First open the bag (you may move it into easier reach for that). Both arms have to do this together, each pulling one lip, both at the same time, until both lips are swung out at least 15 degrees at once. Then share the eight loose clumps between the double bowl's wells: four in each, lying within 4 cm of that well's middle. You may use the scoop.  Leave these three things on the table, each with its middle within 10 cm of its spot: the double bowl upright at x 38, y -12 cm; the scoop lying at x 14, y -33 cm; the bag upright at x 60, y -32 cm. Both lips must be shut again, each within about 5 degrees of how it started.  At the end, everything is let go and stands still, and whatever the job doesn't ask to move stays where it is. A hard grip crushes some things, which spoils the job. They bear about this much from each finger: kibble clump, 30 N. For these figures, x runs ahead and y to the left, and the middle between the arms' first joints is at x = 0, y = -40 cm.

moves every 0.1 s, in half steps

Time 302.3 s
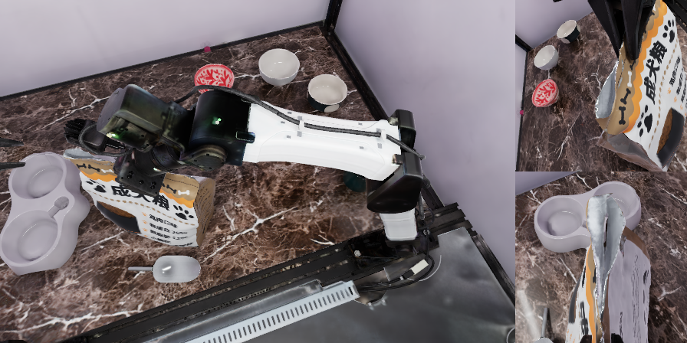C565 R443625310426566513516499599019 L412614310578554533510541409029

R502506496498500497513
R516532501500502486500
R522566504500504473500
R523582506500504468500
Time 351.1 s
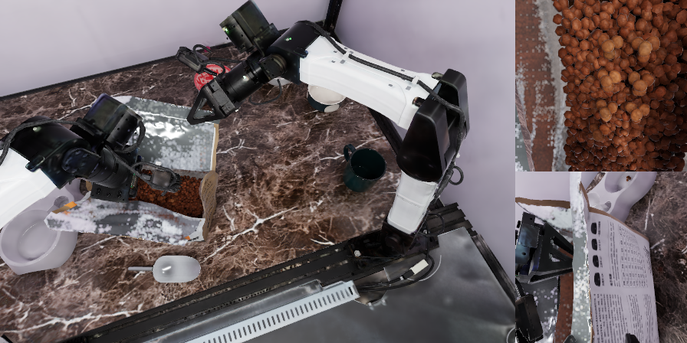C565 R470635342420552469514566574031 L441656318504597526487526404028

L508532511
L506536513
L506530513
L506524515
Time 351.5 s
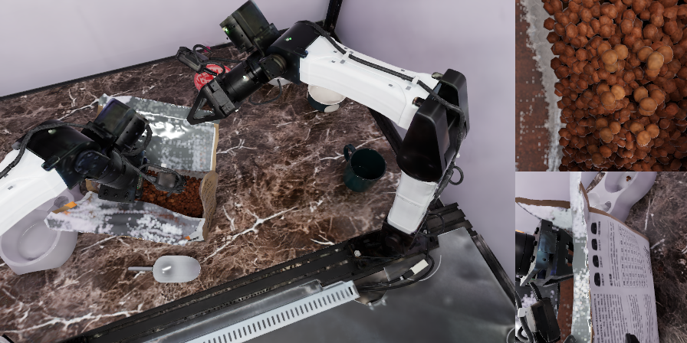C565 R470635342420552469514566574031 L442661319503597525487525404028

L505524514
L502522513
L500518510
L499514508
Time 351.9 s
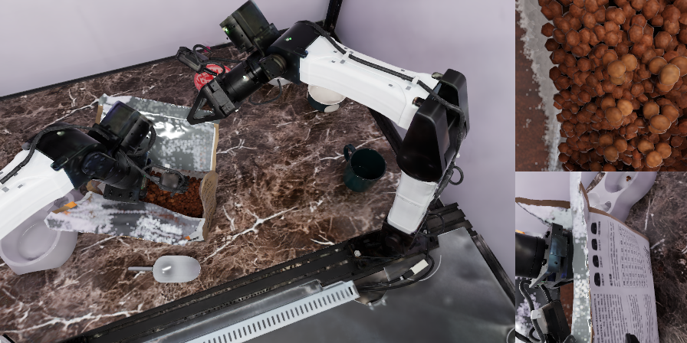C565 R470635342420552469514566574031 L442663320503597525487526404028

L497512507
L496514505
L495518503
L495514503
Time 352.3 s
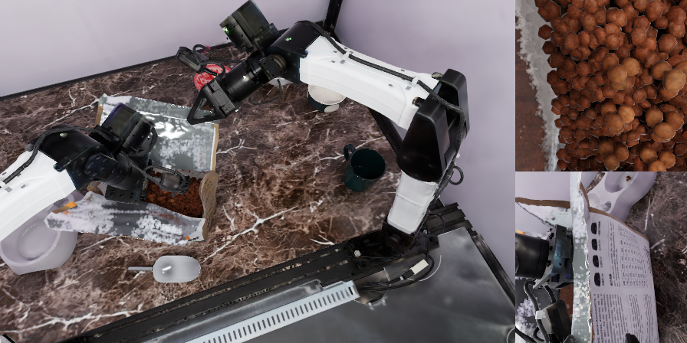C565 R470635342420552469514566574031 L443665320503597526487526404028

L496510505
L495510503500500503495
L495510503500500503495
L495510503500500503495
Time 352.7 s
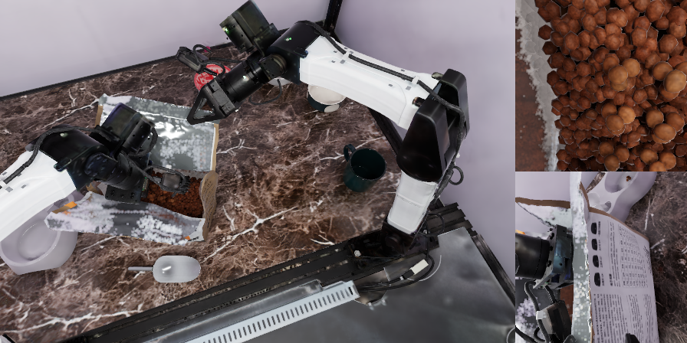C565 R470635342420552469514566574031 L443665321503597526487526404024

L497510502500502500495
L497510502500502500495
L497508502498500501495
L497508502498500501495
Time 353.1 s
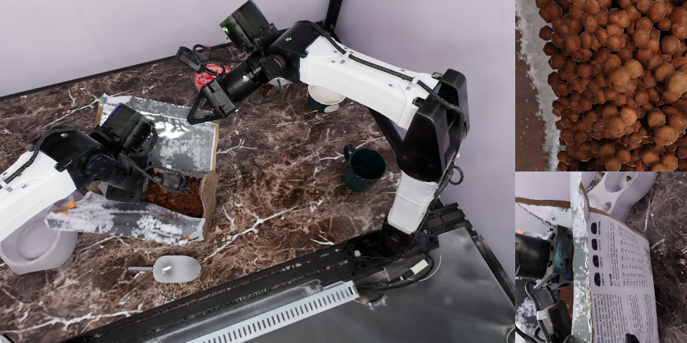C565 R470635342420552469514566574031 L443665321504597526487526404018

L497508500498500501495
L497508500498500501495
L497508500498502501495
L497508500498502501495
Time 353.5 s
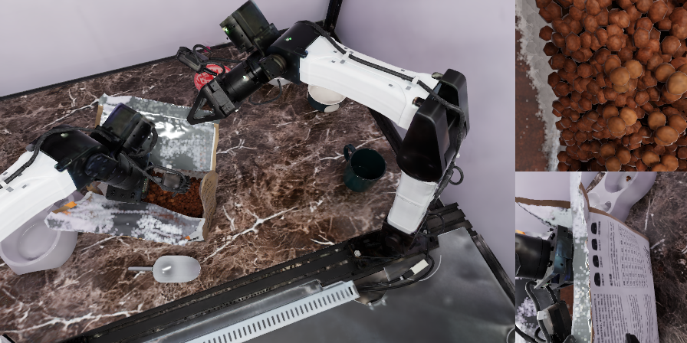C565 R470635342420552469514566574031 L443665321504597526487526404017

L497508500498502501508
L499508498
L499506498
L497506500
L497508500
L497506500
L499508498
L497506500
L497496500
L494484499
L493448493
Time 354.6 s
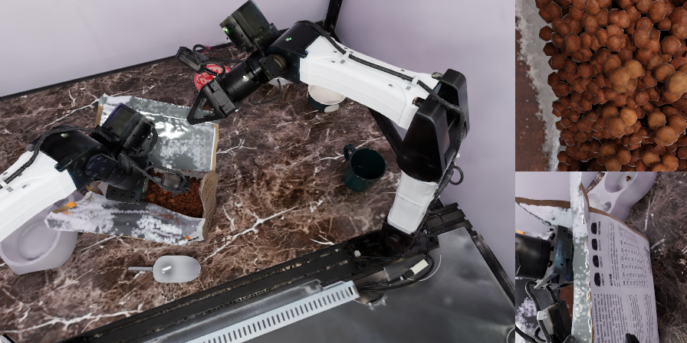C565 R470635342420552469514566574031 L443665321504597526487526404017

L491414487
L485370482503500500500
L476342476
L452340473502500499500
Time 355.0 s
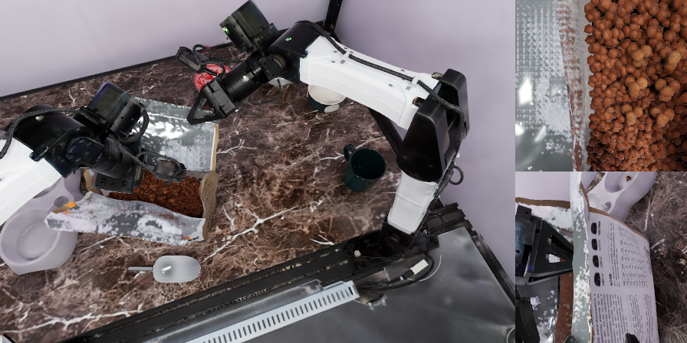C565 R470635342420552469514566574031 L443650322505596528488529405017

L430346471502498499500
L408388477497498500500
L397428479491498501500
L412458479488500501500
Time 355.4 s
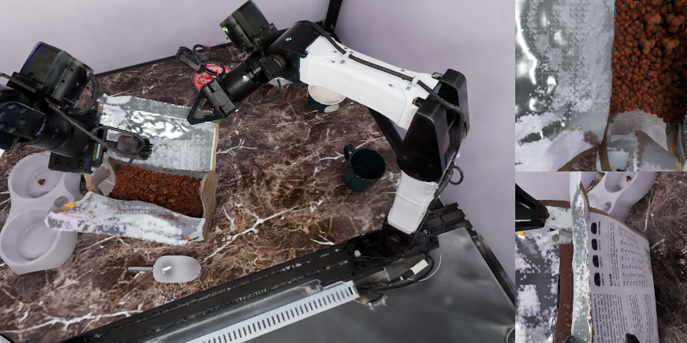C565 R470635342420552469514566574031 L429635323503595530493530405017

L418474484489502498500
L425488491491504494500
L424498497491504494500
L447498494493504493500
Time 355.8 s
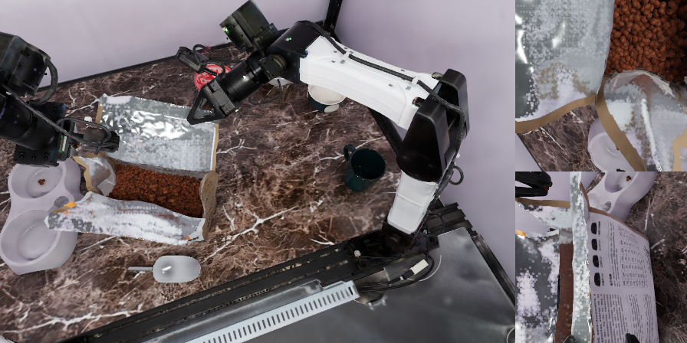C565 R470635342420552469514566574031 L415635325502597526497526403017

L447504494491504494500
L446510496491504494500
L435518502488504494500
L446516499489502495500
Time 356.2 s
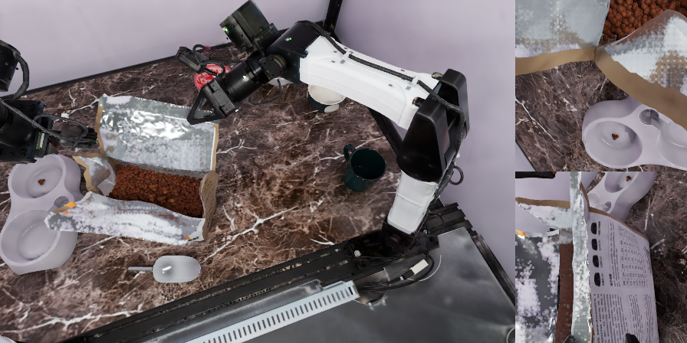C565 R470635342420552469514566574031 L405638327502598522499522402017

L445518502489504495500
L446516504491504494500
L439518507491504494500
L449512504493502493500
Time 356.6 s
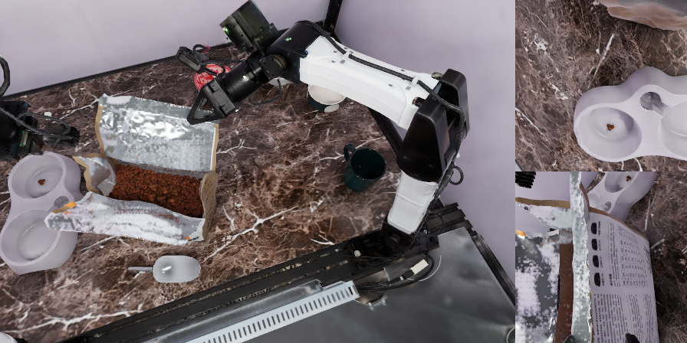C565 R470635342420552469514566574031 L394644329501599516502516401017

L452516505494502495500
L457520506495504493500
L454526511497502492500
L454546511494500492500
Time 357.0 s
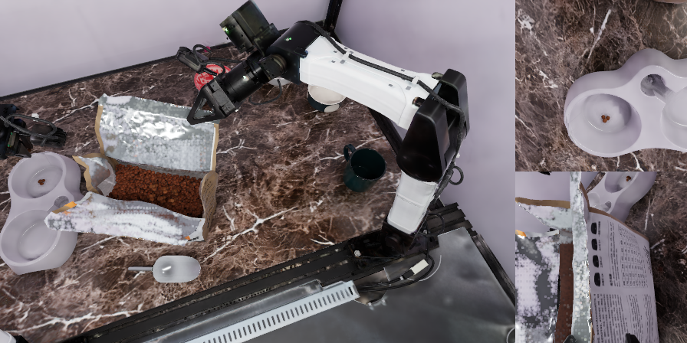C565 R470635342420552469514566574031 L385649330502599512504512401017

L455562509493500493500
L467570509493500493500
L484546509497502492500
L484544512500502493500
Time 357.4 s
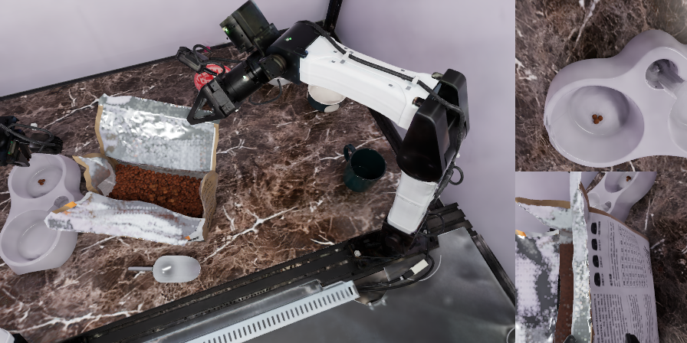C565 R470635342420552469514566574031 L377661331502600506507506400017

L480548514500502493500
L472562512497500492500
L477552509497500492500
L480546509497500492500
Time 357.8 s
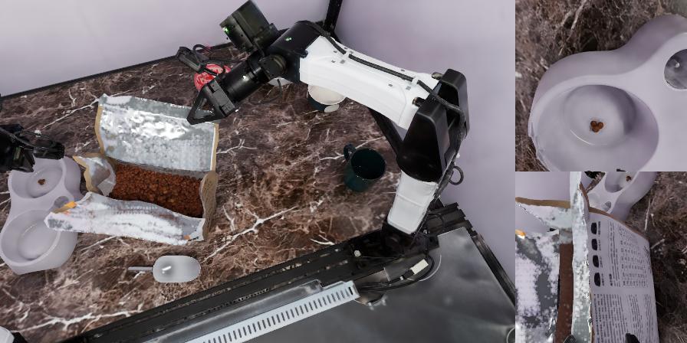C565 R470635342420552469514566574031 L372672332503600502509502400017

L485534510500500493500
L487530509500500493500
L490530507498500494500
L495526503498500494500
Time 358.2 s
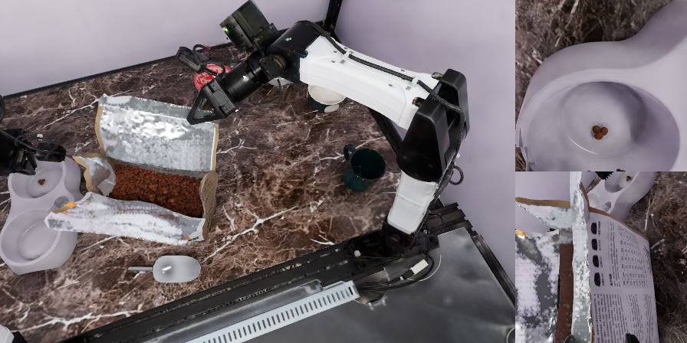C565 R470635342420552469514566574031 L369679334504600501510501400017

L497516502498500494500
L497510500500502493500
L497506500500502493500
L499504498500502493500
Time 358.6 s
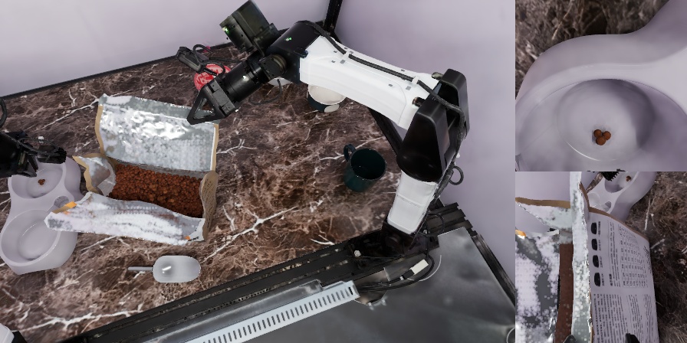C565 R470635342420552469514566574031 L367682334504600500511500401017

L500506500498502494500
L503508498498502494500
L504504499498502494500
L504496499
